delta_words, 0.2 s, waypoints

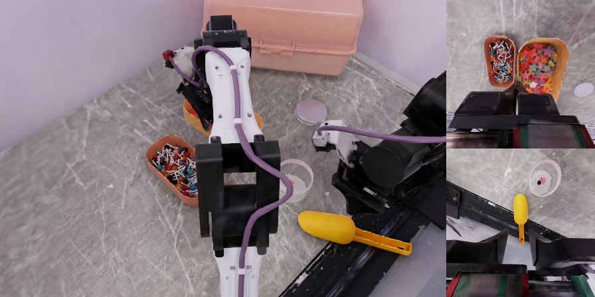R 237 590 313, -42 90 12, 35 4 94, 52. L -36 602 494, -36 89 28, 66 4 75, 2. Camera 742, 0 81 58, 100 0 0

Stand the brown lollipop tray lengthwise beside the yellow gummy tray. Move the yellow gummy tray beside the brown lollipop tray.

R right 62 down 28 near 25 tipaway 1 ccw 1 tipright 1 open 1 L right 7 down 41 away 14 tipaway 2 cw 4 tipright 1 close 2
